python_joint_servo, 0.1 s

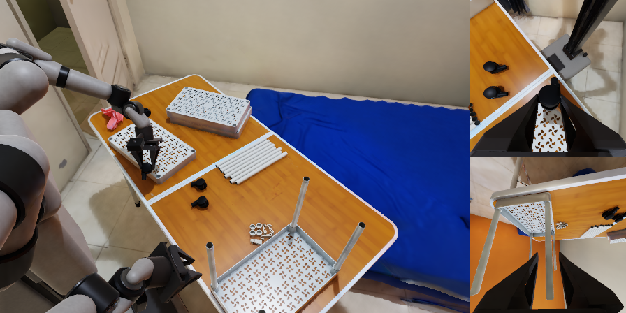R joints -60 110 -123 -145 -123 15 -36, 218 -228 198, 69 -5 -72, 8 100 1, 36. L joints -22 80 -46 -114 -3 -27 -65, 278 204 108, -29 -48 -83, -82 58 -5, 36. Camera 134 -507 860, 40 56 -73, 82 -58 0
right.servo_j([-1.044, 1.917, -2.140, -2.535, -2.153, 0.255, -0.625])
right.gripper.move(0.036)
left.servo_j([-0.387, 1.398, -0.805, -1.982, -0.046, -0.471, -1.131])
left.gripper.move(0.036)

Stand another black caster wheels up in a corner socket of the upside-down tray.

left.servo_j([-0.391, 1.474, -0.805, -1.978, -0.068, -0.514, -1.089])
left.gripper.move(0.000)
